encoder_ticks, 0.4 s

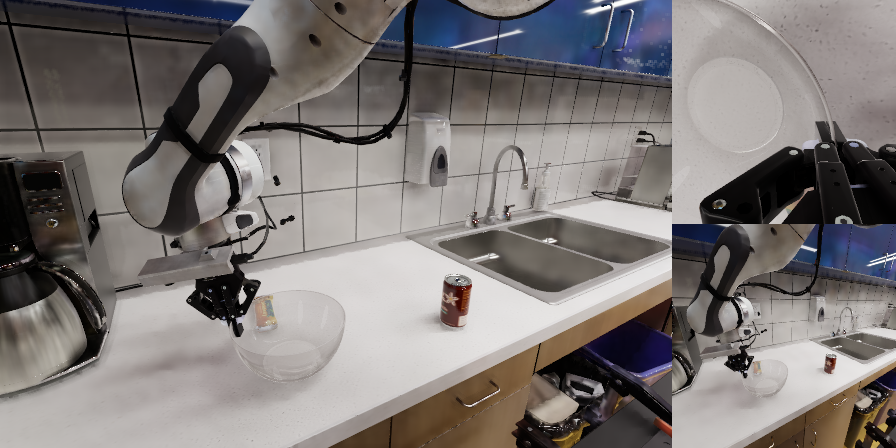R joints 34 52 -4 -82 -3 124 60, 588 325 70, -10 -17 -98, 48 85 -20, 3. Camera 62 397 423, 85 -44 -30, -46 -89 0
2435,2639,2000,1110,2015,3461,2734,3

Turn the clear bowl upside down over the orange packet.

2383,2519,2039,1010,2060,3539,2671,1
